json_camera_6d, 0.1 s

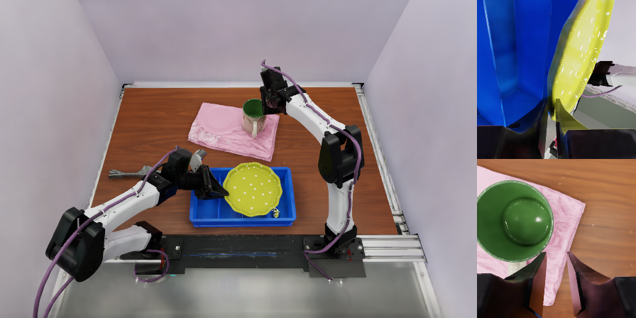R 122 -191 1039, -4 -21 98, 99 -13 1, 24. L -48 112 899, 81 11 58, 53 -54 -65, 8. Camera 947, 0 -51 -86
{"right": {"position": [0.122, -0.191, 1.039], "rotation": [-0.124, -0.970, -0.210, 0.991, -0.130, 0.013], "gripper": 0.024}, "left": {"position": [-0.048, 0.112, 0.899], "rotation": [-0.242, -0.831, 0.500, 0.535, -0.545, -0.646], "gripper": 0.008}}

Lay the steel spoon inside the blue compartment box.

{"right": {"position": [0.108, -0.205, 1.030], "rotation": [-0.119, -0.960, -0.252, 0.987, -0.142, 0.075], "gripper": 0.024}, "left": {"position": [-0.048, 0.110, 0.897], "rotation": [-0.243, -0.832, 0.499, 0.533, -0.544, -0.648], "gripper": 0.000}}
